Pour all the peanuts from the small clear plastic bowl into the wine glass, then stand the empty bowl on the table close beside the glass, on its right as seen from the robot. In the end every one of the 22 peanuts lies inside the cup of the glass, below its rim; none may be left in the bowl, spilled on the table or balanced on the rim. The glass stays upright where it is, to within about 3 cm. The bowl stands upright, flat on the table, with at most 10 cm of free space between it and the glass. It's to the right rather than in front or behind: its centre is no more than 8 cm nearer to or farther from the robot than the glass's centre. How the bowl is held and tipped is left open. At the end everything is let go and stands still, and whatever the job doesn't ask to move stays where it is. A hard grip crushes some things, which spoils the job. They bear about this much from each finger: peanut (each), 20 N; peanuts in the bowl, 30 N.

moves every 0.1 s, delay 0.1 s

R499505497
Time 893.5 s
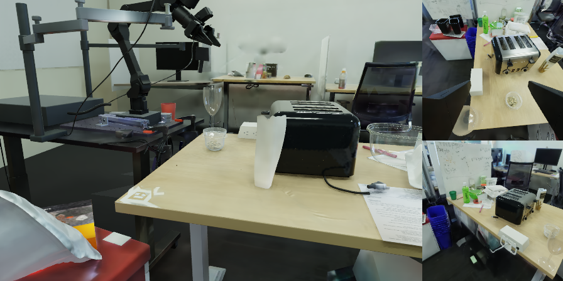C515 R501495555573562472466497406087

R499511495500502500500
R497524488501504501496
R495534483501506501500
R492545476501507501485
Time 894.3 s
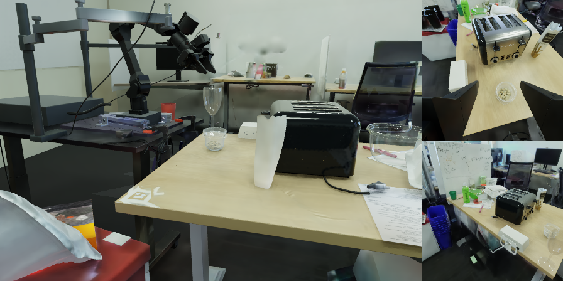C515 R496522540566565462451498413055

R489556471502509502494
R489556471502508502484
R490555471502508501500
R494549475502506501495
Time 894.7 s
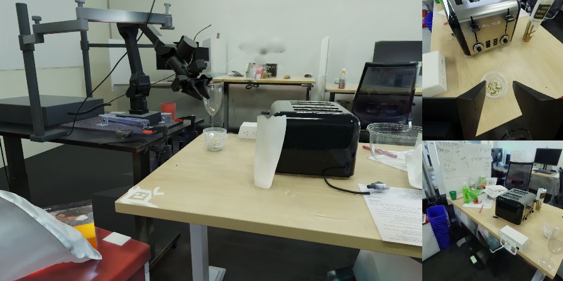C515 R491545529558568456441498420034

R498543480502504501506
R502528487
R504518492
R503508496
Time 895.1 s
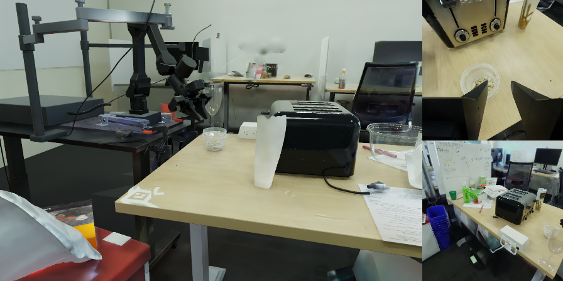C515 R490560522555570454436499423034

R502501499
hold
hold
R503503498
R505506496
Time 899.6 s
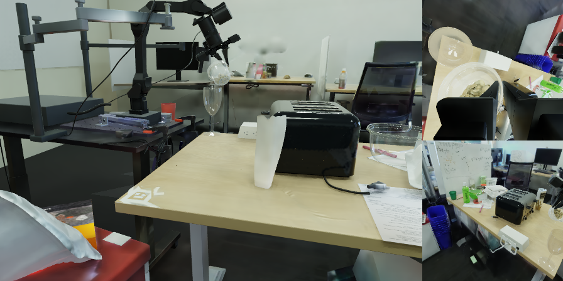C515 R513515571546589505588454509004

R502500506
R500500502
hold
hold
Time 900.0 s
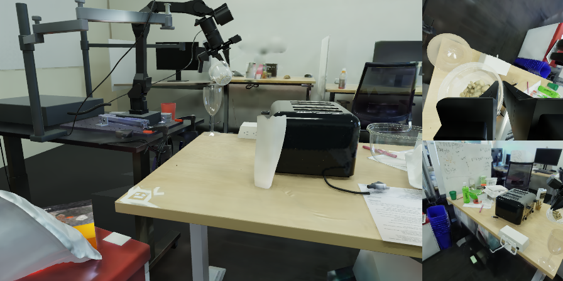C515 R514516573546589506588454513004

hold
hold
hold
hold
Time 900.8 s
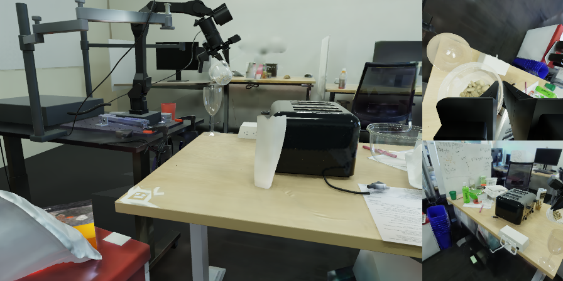C515 R514515574548588504586452517004

R498503514484485491496
R497502517482481489496
R495502518483478486496
R493502518484478485496
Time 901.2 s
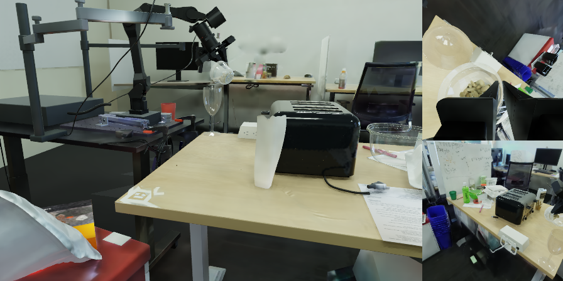C515 R512516580559581498572448546004

R493502513487482485496
R493502511490485486496
R493502508493490488496
R493501507494492489496
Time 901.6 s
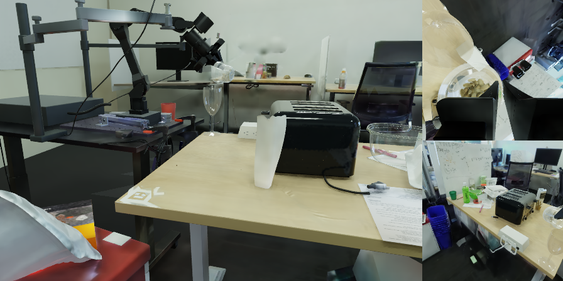C515 R510517585574567502547446569004

R494500505495494490496
R495501503495495490496
R495501503495497490496
R495501503496498490496
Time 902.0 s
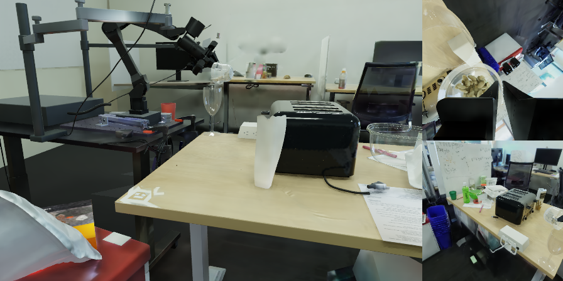C515 R507518587582556504534445576004

R495500502496499490496
R495501501496500490496
R495502502496500490496
R495502502496500490496
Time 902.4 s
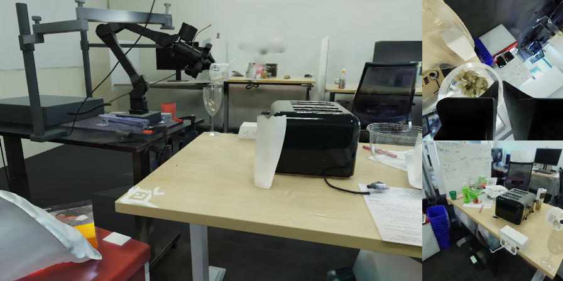C515 R505518588589545503525445580004

R495501501496501490496
R496501501496501490496
R496502502496500491496
R495501502496500491496
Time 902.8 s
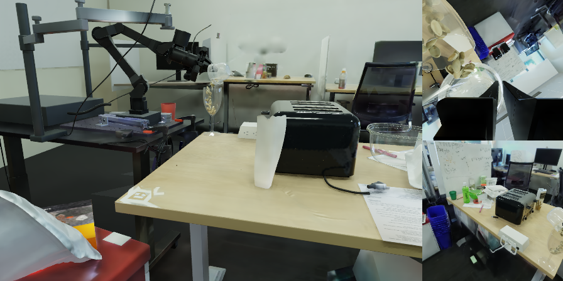C515 R503519589595532501518446583004

R496501501496500492496
R497501501497500493496
R498500500499500496496
hold
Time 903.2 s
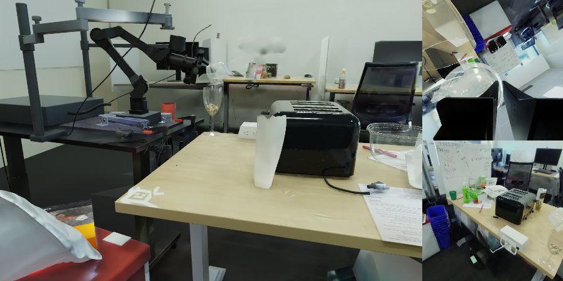C515 R502519589597522500512449585004

hold
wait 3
R499497495501502500496
R498495492502504500496
R495493481505508501496
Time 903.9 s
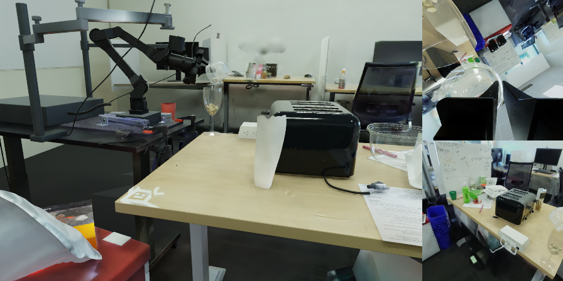C515 R501519588598522498513448585004

R492490472508511501496
R488495461514516502496
R485501455519520502496
R483511453525523500496
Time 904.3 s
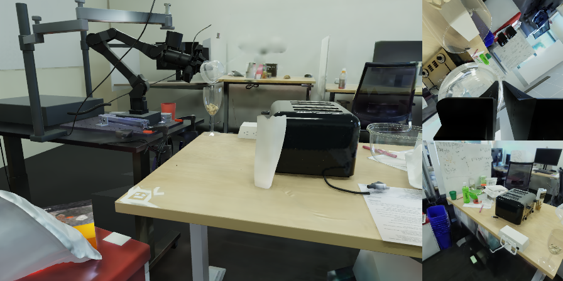C515 R497517576595525484529437572004

R483517455529524499496
R485523460532525497496
R487526464533525495496
R489529469534524493496
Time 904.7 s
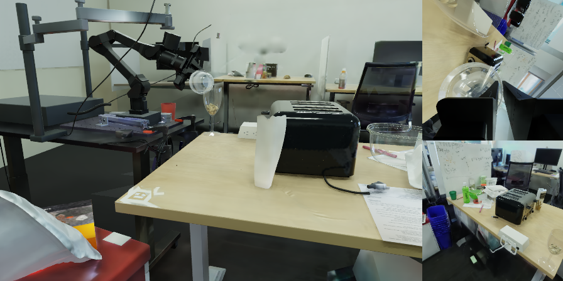C515 R491524559587534464545415529004

R490529471535524492496
R492529476536524491496
R492529478537525490496
R494528481537526489496
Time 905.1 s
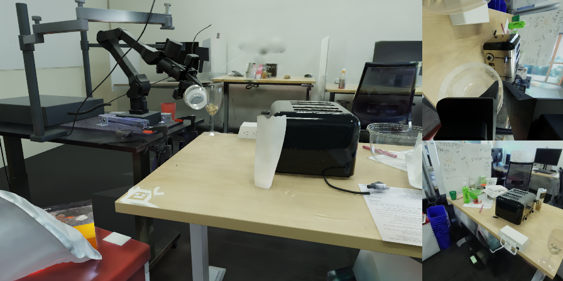C515 R487536548577545455535411471004

R495529482537526488496
R497528485537527487496
R498527486536528487496
R499527489536529487496
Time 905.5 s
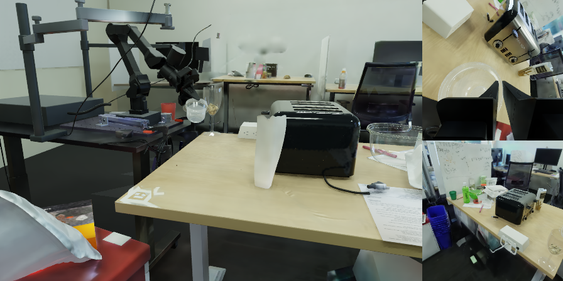C515 R485547542568557453500436423004

R499528489536530487496
R500528490534530488496
R501527492532530488496
R501528493524523491496
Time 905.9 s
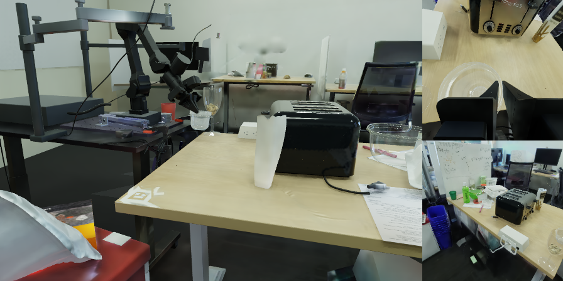C515 R485558538559568456457481412004

R502530494516516494496
R502527496507507498496
R501523499502502499496
R500517500
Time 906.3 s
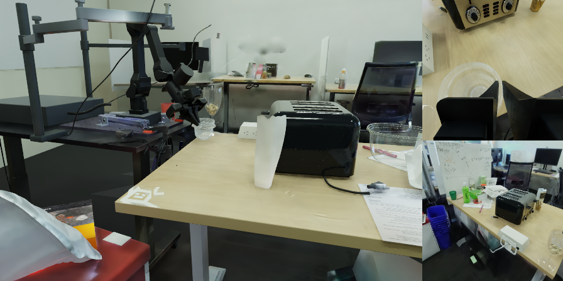C515 R486569536556572459439502421004

R500512500
R499506500
R500502500
hold
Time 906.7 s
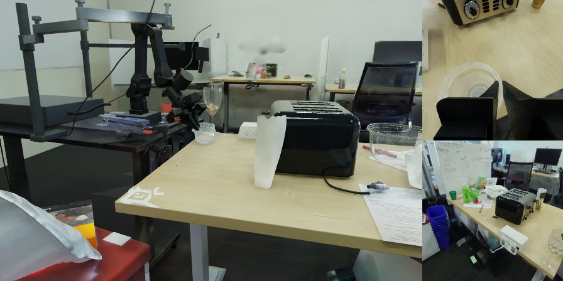C515 R486573536556572459439502420004

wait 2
R500501500500500501526
R500501500500500501526
R499501500500500500522
hold
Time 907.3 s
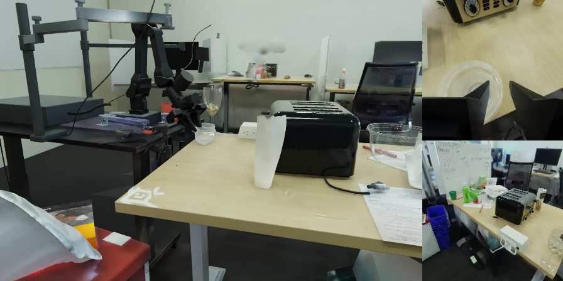C515 R486573536556572459440501420030

hold
hold
hold
R498495501
R496491503
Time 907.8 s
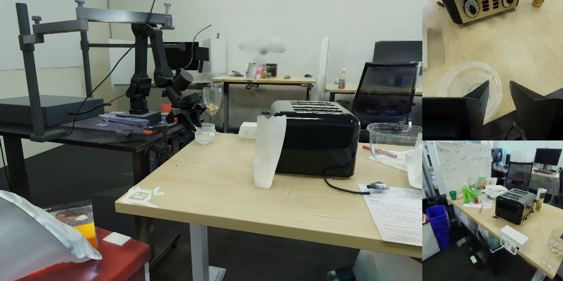C515 R486573536556572459439501420030

R491480507
R487471510
R482462513501500501534
R480456515501500500534
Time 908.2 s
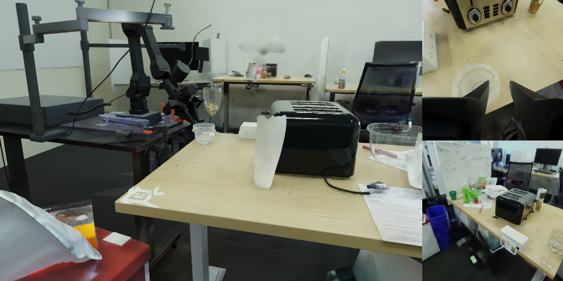C515 R483566538556572459440501420030

R482458514500500500540
R484463512499500500521
R489474507499500500511
R493485505
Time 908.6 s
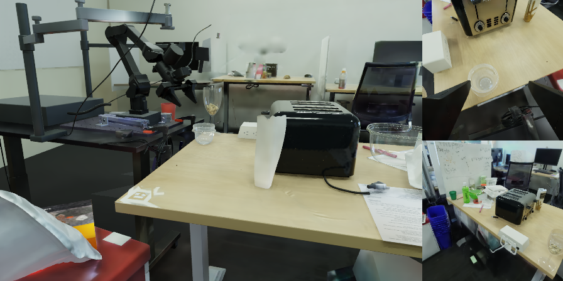C515 R475549544556572459440501420087

R497493502
R499497501
hold
hold
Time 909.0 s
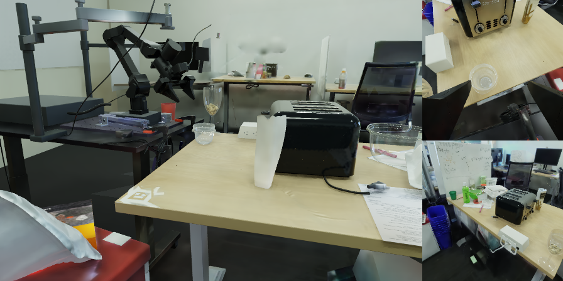C515 R474546545556572459440501420086

hold
hold
hold
hold
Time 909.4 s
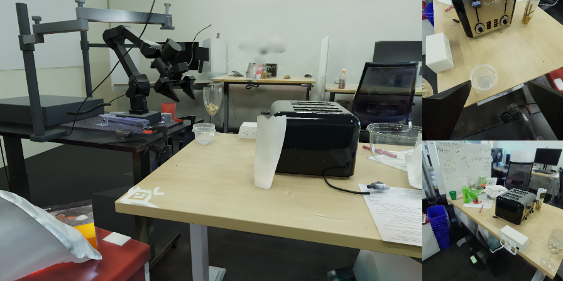C515 R474546545556572459440501420086

hold
hold
hold
hold
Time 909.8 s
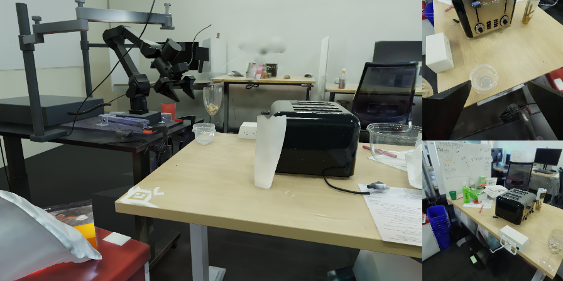C515 R474546545556572459440501420086

hold
hold
hold
hold
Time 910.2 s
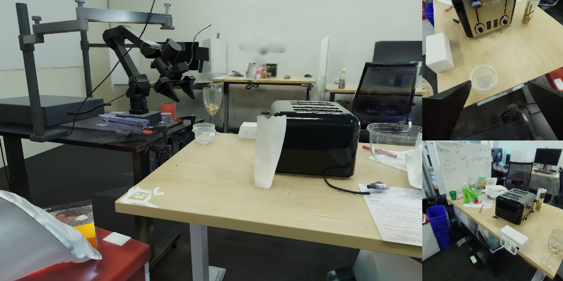C515 R474546545556572459440501420086

done
